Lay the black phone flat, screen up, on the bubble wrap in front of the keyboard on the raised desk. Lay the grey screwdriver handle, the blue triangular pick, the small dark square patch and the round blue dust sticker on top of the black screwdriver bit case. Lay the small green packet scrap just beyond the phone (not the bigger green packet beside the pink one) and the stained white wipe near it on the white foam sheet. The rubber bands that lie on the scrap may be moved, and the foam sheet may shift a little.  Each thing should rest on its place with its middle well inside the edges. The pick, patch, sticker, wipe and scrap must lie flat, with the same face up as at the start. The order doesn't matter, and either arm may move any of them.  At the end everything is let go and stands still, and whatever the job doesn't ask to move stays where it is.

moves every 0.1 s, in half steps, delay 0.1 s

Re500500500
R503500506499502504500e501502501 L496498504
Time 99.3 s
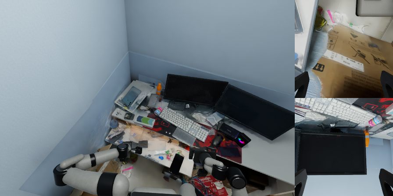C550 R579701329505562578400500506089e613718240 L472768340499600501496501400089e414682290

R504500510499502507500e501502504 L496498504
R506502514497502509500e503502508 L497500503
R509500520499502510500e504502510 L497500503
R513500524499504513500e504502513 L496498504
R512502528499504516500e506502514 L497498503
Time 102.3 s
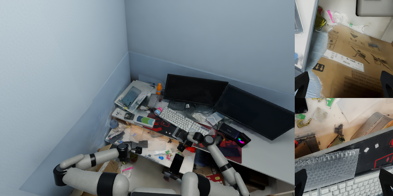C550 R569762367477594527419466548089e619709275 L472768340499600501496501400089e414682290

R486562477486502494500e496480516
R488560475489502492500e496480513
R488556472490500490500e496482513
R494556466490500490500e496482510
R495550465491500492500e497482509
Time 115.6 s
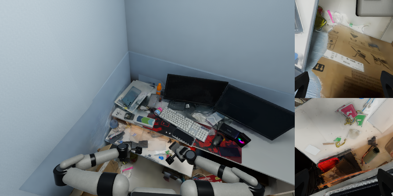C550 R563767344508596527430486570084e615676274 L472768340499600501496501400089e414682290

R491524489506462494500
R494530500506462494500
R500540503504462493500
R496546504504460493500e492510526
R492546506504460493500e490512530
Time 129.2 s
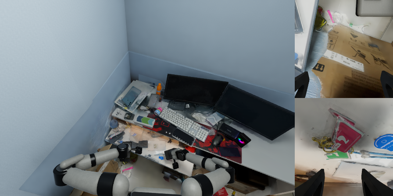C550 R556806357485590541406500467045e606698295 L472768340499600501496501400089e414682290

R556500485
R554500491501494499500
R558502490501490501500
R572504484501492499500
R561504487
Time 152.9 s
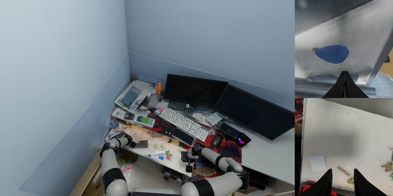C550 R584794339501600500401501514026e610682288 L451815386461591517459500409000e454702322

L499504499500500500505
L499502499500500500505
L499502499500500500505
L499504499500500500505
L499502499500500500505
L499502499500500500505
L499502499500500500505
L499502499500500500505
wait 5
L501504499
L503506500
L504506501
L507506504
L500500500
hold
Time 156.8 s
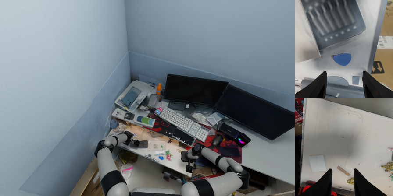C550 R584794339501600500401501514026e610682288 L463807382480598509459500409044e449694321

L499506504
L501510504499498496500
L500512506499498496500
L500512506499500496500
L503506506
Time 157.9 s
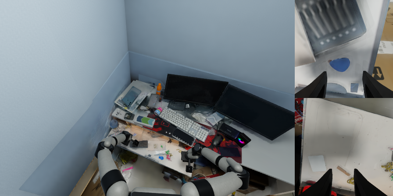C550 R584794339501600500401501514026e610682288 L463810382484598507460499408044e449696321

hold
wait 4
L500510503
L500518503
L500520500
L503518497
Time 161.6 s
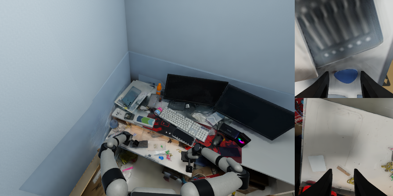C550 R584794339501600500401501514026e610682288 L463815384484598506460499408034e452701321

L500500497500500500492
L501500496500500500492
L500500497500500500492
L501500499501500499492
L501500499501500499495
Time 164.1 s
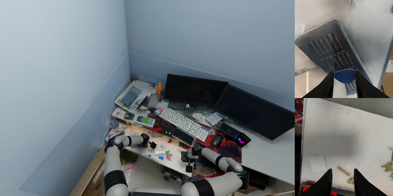C550 R584794339501600500401501514026e610682288 L498805376485599508458501409027e462695324

L501516499
L503512500
L501506504
L497504506
L497508506
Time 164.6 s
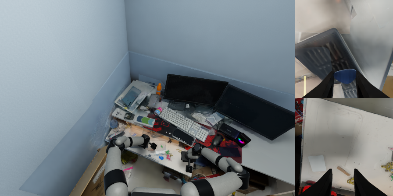C550 R584794339501600500401501514026e610682288 L499808375484599506459499409027e463698325

L496508504
L499506504
L499504504
L497502506
L499498504
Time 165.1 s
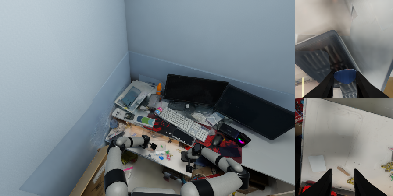C550 R584794339501600500401501514026e610682288 L498810375484598506460499408027e464699325

L499498504
L499498504
L499496504
L500498503
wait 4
L500498503
L501496504
L501500504
L501504504
hold
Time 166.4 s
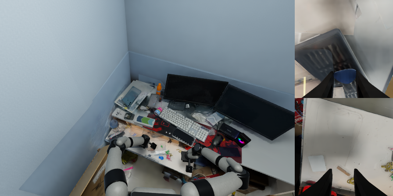C550 R584794339501600500401501514026e610682288 L499809377484598507460500409027e464699325

hold
L500504494
L500502494
L500502497
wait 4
L501500499500498500514
L501500499500498500510
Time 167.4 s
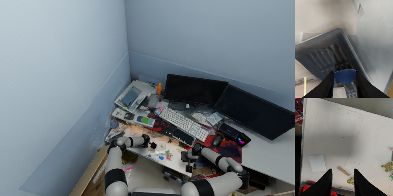C550 R584794339501600500401501514026e610682288 L499810377484598507460500409030e464700325

L500500500500500500506
hold
hold
hold
L503476497500500497500
L507452496
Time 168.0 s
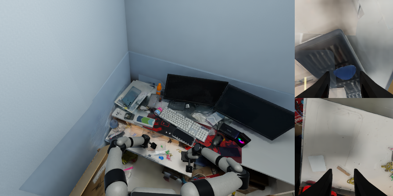C550 R584794339501600500401501514026e610682288 L499810376484599506459500409036e464699325

L521452479499498496500
L529470462499498496500
L532490453496500493500
L535498450497500492500
L531502449500498494500
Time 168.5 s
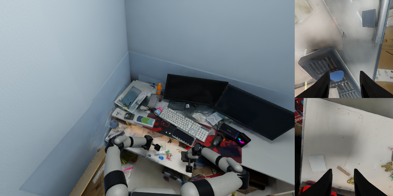C550 R584794339501600500401501514026e610682288 L508802367490599503460499408036e462694325

L529504450500500494500
L535504447499500493500
L534506449497500494500
L529506450497500494500
L517504469
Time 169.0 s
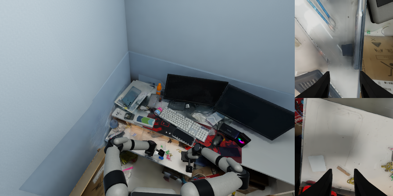C550 R584794339501600500401501514026e610682288 L516802356495600502461500408036e461696324

L514512474499500496500
L511518480
L513520476499500496500
L514514480
L508512483
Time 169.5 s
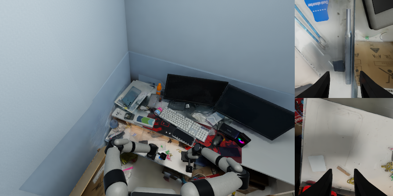C550 R584794339501600500401501514026e610682288 L519805351498600501461500408036e461698324

L506512489499500499500
L503514491
L501514496
L500514500500500497500
L500514500
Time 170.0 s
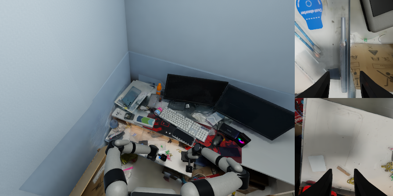C550 R584794339501600500401501514026e610682288 L520808349499600499461499408036e462700324

L499510501
L497506503
L499502504
L499502504
L497502503
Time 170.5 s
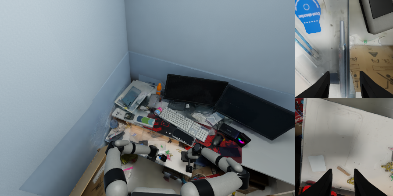C550 R584794339501600500401501514026e610682288 L521809349500600499461499408036e461702324

hold
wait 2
L500510500500498500491
L500518500500498500491
L503518500500496500494
L507512499
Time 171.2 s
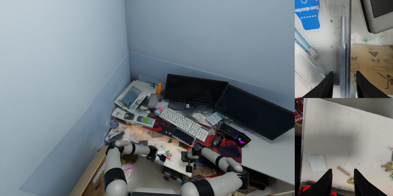C550 R584794339501600500401501514026e610682288 L519812349500600499463499407028e462703324

L507510499
L504508501
L506508503
L507508501
L506506500
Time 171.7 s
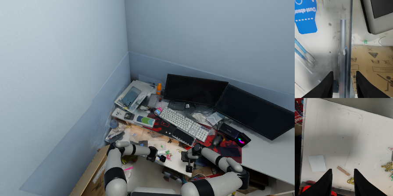C550 R584794339501600500401501514026e610682288 L519815349499600499463499407028e462705323

L507504499
L507500501
L507498501
L507498501
L506498503
L504498501
L503498500
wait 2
L503500500500502500495
L503500500500502500495
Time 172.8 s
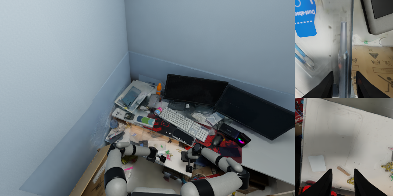C550 R584794339501600500401501514026e610682288 L520815349500600500463500407026e463706323

L500498500500500500490
L497500500500500500490
L497500500500500500490
L499500499500500500492
L499500499500500500494
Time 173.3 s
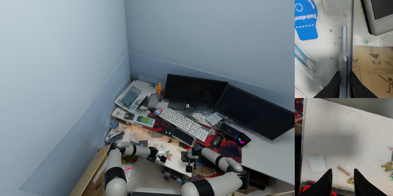C550 R584794339501600500401501514026e610682288 L521815349500600500462500407011e463706323

L497500500500498500495
L499500501500498500495
L497500500500500500495
L497488500500500500505
L499476501
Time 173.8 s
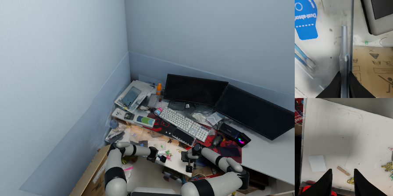C550 R584794339501600500401501514026e610682288 L520815349500600499462500407009e462705324

L500452503500498500500
L496438504500494500500
L475452526501490501500
L452472546501488501500
L442486544499490501500
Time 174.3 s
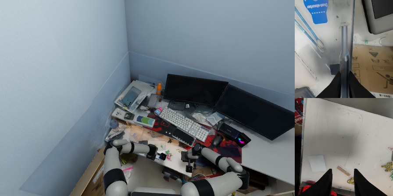C550 R584794339501600500401501514026e610682288 L516805353500600501466501406009e458699324

L441492546499490501500
L445494550499490501500
L447496548500490500500
L444498548500492500500
L442498550500492500500
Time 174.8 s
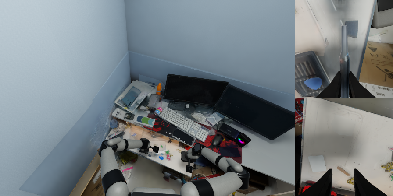C550 R584794339501600500401501514026e610682288 L502805363500600500474500403009e453696322

L445496550500492500500
L445496547499492501500
L445498547499492501500
L445498547500492500500
L452504540499492499500
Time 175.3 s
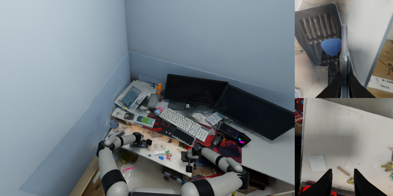C550 R584794339501600500401501514026e610682288 L489803377500600501481501402009e450695322

L461510529497492500500
L470510521497494500500
L486506511
L496512507
L500518506
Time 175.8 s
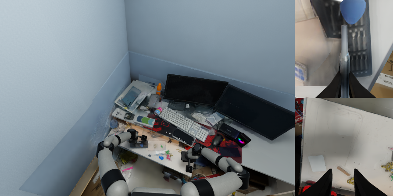C550 R584794339501600500401501514026e610682288 L481805382500600501485501401009e450697322

L500520503
L503516500
L506510500
L507508501
L506510500
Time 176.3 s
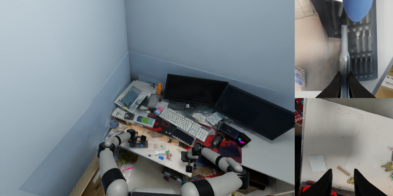C550 R584794339501600500401501514026e610682288 L480808383500600500485500401009e451700322

L507512499
L507512499
L508510500
L507504501
L507502501
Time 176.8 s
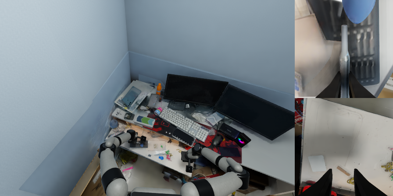C550 R584794339501600500401501514026e610682288 L480811383500600500485500401009e452701322

L507500501
L507500501
L507500501
L506500500
L506500500
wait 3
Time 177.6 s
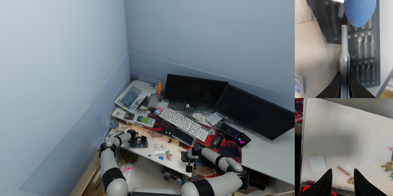C550 R584794339501600500401501514026e610682288 L481811383500600500485500401009e452701322

hold
hold
L500500500500500500514
L500500500500500500510
L500500500500500500507
hold
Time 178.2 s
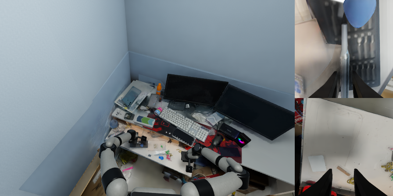C550 R584794339501600500401501514026e610682288 L481811383500600500485500401018e452701322

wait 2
L500478500500504500500
L500456500500510500500
L516452496503524500500
L525462488503534500500
L542484474500538500500
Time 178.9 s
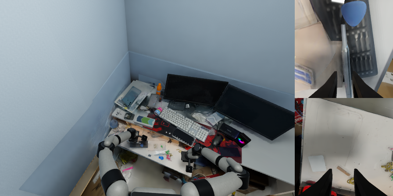C550 R584794339501600500401501514026e610682288 L484803383501600501471501404018e451696322

L548496469499538501500
L552500470499540501500
L562498468500540500500
L565498468501540499500
L563500467501540499500
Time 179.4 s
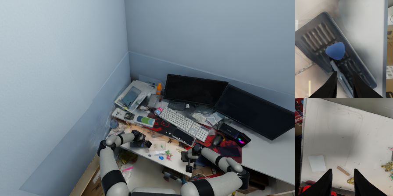C550 R584794339501600500401501514026e610682288 L496803375500600500441500419018e453694322

L562500468500540500500
L562498468500540500500
L563498470501540499500
L561500467500540500500
L561502467500540500500
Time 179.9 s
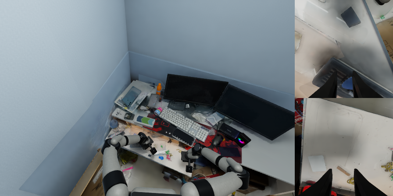C550 R584794339501600500401501514026e610682288 L510804368501600500418501443018e459694324

L561500467500540500500
L558500467500540500500
L555500470500540500500
L554502471501538501500
L555502473503538500500
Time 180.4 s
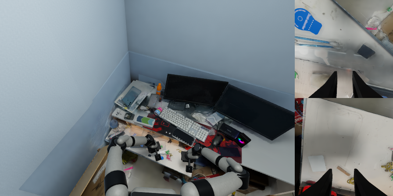C550 R584794339501600500401501514026e610682288 L525804359501600499403501475018e467695325

L555502470500540500500
L554502471500538500500
L535502481500522500500
L528508480499522499500
L524512484500526500500
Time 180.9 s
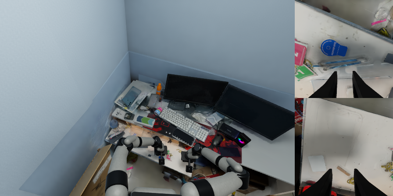C550 R584794339501600500401501514026e610682288 L536804354500600499400500502018e475696326

L523512486501524499500
L524514484500520497500
L513520490499514499500
L506520494499510499500
L506516491499510499500
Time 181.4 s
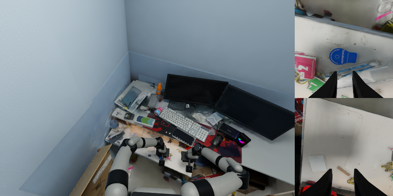C550 R584794339501600500401501514026e610682288 L539807352500600500402500517018e480698325

L506512491499510499500
L504512496499508499500
L501514496499508499500
L501516496499508499500
L503512494
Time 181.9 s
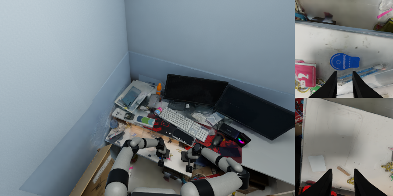C550 R584794339501600500401501514026e610682288 L540810352500600500403500525018e482700325

L503506494
L501502496
L500502497
L500502497
L500502497
hold
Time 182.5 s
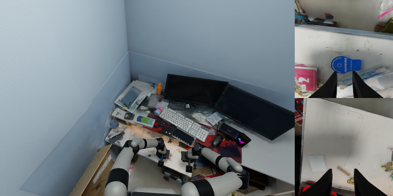C550 R584794339501600500401501514026e610682288 L540811352501600499403501525018e483701325

hold
hold
L500504500501500499537
L500508500501500499537
L499514499500500500524
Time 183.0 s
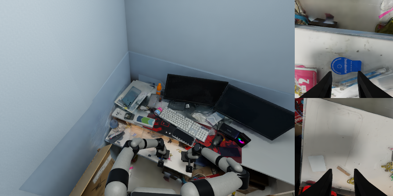C550 R584794339501600500401501514026e610682288 L540811351501600499403501526050e483702325

L500516500501500501506
L500512500
L503510497
L501510501
L500510503
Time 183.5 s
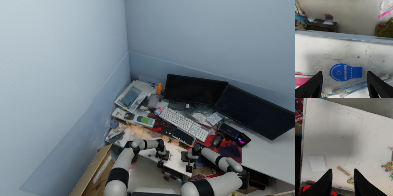C550 R584794339501600500401501514026e610682288 L540814351501600500404501526054e484703324

L501508501
L503506500
L503506500
L500506500
L500506500
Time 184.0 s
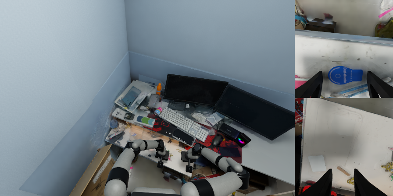C550 R584794339501600500401501514026e610682288 L540815351500600500404500526055e484705324

L500504500
L500504500
L500506500
L500504500
L500504500
L500504500
L500504500
L500504500
L500504500
L500504500
L500504500
L500504500
L500504500
L500504500499498499495
L500504500499498499495
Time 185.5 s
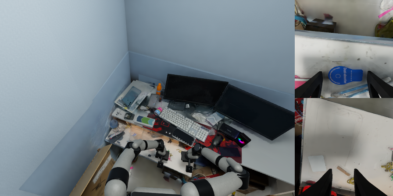C550 R584794339501600500401501514026e610682288 L540815351500600500404500527054e484705324

L501504501501498499492
L504504499501498499492
L504504499501498499492
L506502500500498497492
L506502500500498497492
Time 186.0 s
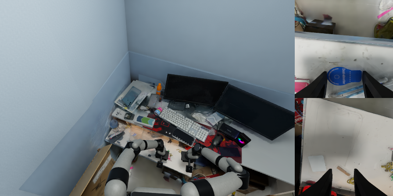C550 R584794339501600500401501514026e610682288 L539815351500600500404500527042e484704324

L507502499500498497492
L508502497500498497492
L508502497500498497495
L508502497500498497495
L507488499500498497506
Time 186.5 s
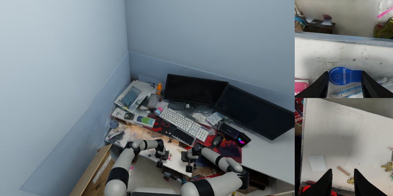C550 R584794339501600500401501514026e610682288 L539815351500600500404500527040e483703324

L507476499
L503450500501494499500
L494432511503490500500
L462448524503490503500
L437472536503488503500
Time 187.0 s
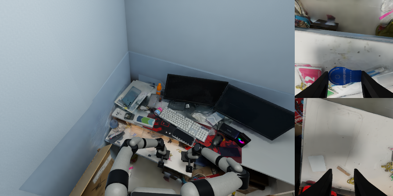C550 R584794339501600500401501514026e610682288 L539805351501600499403502525040e479697325

L427484537501486501500
L430490532501488499500
L432494529501490499500
L429498529500492500500
L455498517
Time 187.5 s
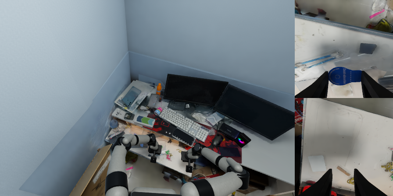C550 R584794339501600500401501514026e610682288 L521804358501600500401501516040e471692325

L453496522500494500500
L442496527500492500500
L422498536501490501500
L445498527503492503500
L452496523501494501500
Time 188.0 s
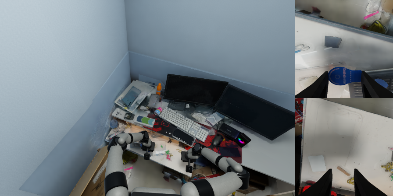C550 R584794339501600500401501514026e610682288 L508804364500600500401500510040e465691325

L446496526500494500500
L428496536500492500500
L446498526501492501500
L453498522503492500500
L452500520501494499500
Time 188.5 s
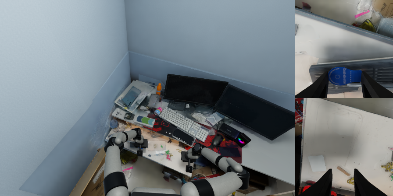C550 R584794339501600500401501514026e610682288 L496804369500600500400500507040e462691324

L432500529500492500500
L446500523500492500500
L462500519501492499500
L472504514500494497500
L463506517500494500500
